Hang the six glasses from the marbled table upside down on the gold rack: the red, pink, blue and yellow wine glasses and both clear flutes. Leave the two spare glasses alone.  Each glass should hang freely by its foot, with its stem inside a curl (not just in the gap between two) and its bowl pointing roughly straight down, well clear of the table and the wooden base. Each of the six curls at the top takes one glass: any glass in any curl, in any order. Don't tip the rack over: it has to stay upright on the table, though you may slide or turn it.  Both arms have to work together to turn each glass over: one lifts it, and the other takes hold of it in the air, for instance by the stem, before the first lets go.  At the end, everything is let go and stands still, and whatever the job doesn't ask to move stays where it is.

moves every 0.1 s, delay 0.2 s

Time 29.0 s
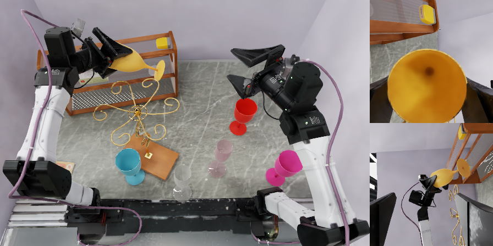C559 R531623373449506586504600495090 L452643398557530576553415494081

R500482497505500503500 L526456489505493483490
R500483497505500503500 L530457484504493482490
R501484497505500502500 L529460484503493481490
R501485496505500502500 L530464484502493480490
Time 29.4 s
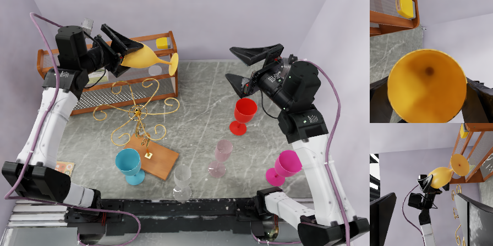C559 R530622373449505586501600495090 L464635395559523577539408497081

R500487497504500501500 L529470483501493480490
R500491497503500501500 L529475483500493480490
R500495498 L528476483500493480490
L525476484501494481490
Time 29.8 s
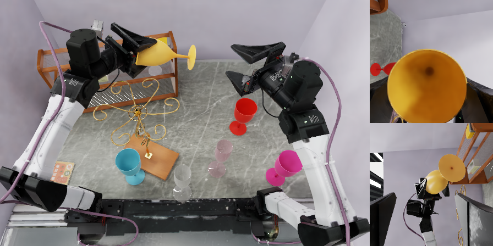C559 R530619373449502586500600498090 L476628388561515577526403498081

L520476486501494483490
L514478488502495485490
L510481491502495487490
L504484493502495489490
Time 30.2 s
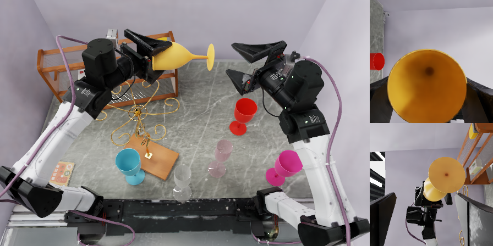C559 R530618373449500586500600499090 L487624382564509577513401501081

L502487494502496491490
L501488495503497493490
L500489494503497494490
R500502500 L500490494504498495490
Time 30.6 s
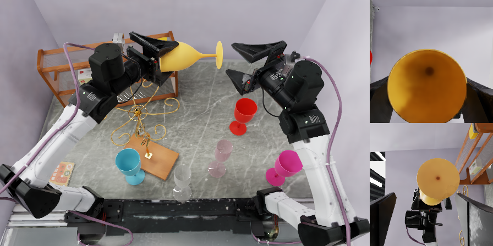C559 R530618373449500586500600500090 L492622379564505577505400503081

R500502500 L500491494503498496490
R500503500 L500491494503499496490
R500503501 L500491494503499496490
R500503501 L498491495503498496490
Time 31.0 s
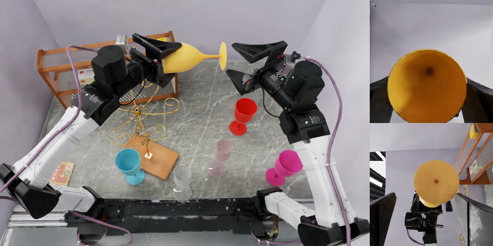C559 R530618373449500586500600500090 L494621377565505576504400503081

R500503501 L496491497503498496490
R500503501 L494491499504497496490
R500502501 L493491500504497497490
R500503501 L493491500504497497490
